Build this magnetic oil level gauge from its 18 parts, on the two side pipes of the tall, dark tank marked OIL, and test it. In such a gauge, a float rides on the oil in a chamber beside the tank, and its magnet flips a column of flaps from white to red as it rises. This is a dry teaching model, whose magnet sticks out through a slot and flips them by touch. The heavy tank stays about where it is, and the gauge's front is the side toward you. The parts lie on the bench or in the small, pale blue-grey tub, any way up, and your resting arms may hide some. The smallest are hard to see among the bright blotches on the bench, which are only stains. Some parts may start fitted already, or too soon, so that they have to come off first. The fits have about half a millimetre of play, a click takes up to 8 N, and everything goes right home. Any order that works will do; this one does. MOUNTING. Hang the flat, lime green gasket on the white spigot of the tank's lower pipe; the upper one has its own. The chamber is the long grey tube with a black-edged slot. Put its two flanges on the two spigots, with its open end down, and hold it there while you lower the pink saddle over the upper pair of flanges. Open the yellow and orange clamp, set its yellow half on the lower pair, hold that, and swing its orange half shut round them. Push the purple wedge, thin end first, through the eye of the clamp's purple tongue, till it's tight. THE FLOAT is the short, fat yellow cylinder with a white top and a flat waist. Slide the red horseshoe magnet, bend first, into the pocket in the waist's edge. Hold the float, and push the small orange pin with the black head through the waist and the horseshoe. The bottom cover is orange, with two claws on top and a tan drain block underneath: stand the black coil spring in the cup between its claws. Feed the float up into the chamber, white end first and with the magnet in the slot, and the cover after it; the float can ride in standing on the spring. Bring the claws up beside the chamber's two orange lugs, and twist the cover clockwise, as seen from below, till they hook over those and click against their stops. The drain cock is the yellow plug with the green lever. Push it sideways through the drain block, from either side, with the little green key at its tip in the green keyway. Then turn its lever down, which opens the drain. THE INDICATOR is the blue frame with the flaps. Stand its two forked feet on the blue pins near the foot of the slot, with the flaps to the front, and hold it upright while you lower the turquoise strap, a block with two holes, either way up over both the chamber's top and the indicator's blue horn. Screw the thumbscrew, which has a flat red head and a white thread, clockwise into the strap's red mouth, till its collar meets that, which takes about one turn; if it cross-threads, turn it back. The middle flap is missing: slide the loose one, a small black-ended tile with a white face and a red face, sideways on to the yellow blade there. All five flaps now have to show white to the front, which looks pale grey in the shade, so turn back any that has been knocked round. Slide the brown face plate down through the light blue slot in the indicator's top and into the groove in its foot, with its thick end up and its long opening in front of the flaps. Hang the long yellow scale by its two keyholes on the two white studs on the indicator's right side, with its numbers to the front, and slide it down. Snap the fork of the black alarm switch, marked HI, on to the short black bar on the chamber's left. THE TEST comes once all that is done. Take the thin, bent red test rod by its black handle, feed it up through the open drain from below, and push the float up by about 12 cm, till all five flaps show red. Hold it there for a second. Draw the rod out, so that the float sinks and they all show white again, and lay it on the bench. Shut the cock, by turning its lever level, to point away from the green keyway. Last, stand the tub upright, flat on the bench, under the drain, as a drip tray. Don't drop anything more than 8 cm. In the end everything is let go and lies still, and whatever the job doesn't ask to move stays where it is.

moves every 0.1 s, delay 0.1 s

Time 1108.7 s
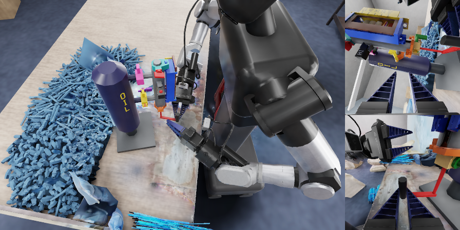C558 R503687365483517403402500517018e540632482 L493661347423486562498598520033e607645291

R501474501500497501490 L504479500499496498500
R500477500499497501490 L504487501
R500482500 L502492501500499499500
R500489500 L501495501
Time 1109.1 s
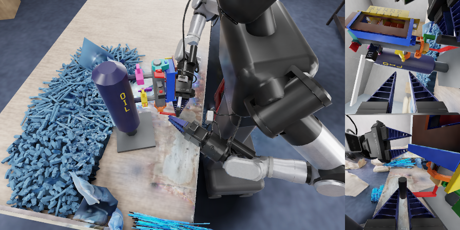C558 R504678365486517402401500514018e537625485 L494655346420489558500598519033e613641292

R500491499 L501497502
R500491499
R500490499
R500492500
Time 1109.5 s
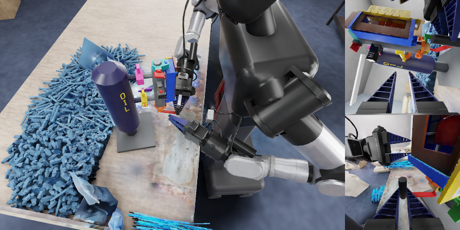C558 R504675365486517402401500514018e537623486 L494655347420489558500598519033e613640292

R500492499
R500493499
R500493499
R500494500
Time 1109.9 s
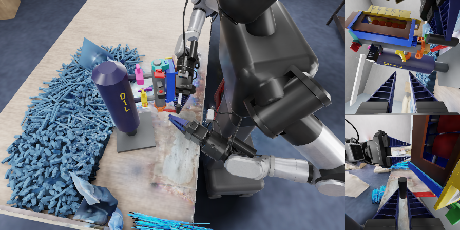C558 R504672365486517402401500514018e537621486 L494655347420489558500598519033e613640292

R500496499
R499498499
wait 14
R500510500500499500490
R501520500
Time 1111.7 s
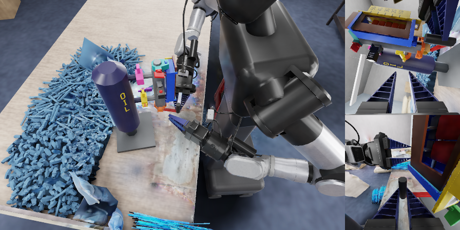C558 R504672365487516402401500513018e537621486 L494655347420489558500598519033e613640292

R500528501501499500490
R500528502
R500528502
R501528502501499499490
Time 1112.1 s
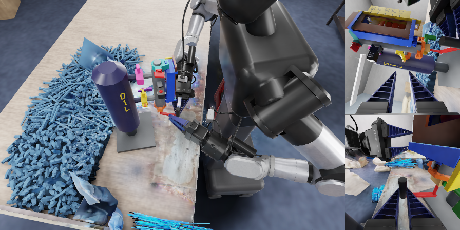C558 R504681365488516402401499512018e536627483 L494655347420489558500598519033e613640292

R501529502
R501527501
R501528501500499500490
R501528502
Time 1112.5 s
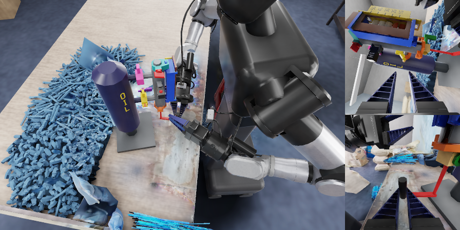C558 R503692365489517402401500511018e536633479 L494655347420489558500598519033e613640292

R501528502
R502528502501499500490
R502518501
R501515501
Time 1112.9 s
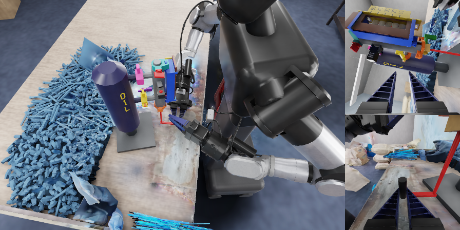C558 R503703366491517402400499509018e535639474 L494655347420489558500598519033e613640292

R502516501
R502518501
R503512501
R503510501500499499490
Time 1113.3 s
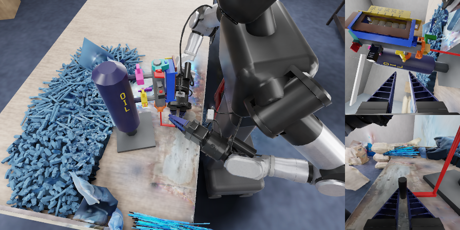C558 R503708366491517402400499509018e535642472 L494655347420489558500598519033e613640292

R503510501
R502510501
R502508501
R502508500
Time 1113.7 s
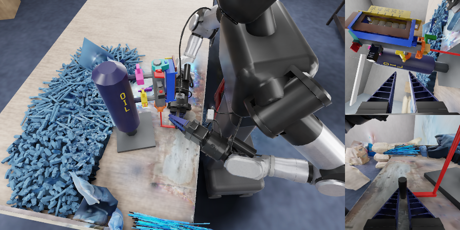C558 R503711366492517402400500509018e535644470 L494655347420489558500598519033e613640292

R502508500
R502508501
R502507501
R503504500
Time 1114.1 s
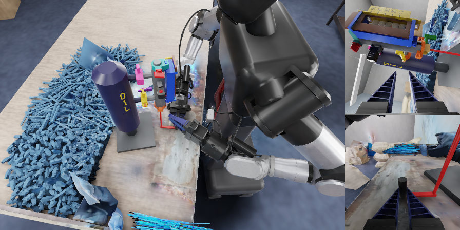C558 R503713366491517402400500509018e535645469 L494655347420489558500598519033e613640292

R504502500
R504501500
R503501500
R503502501
R502502501
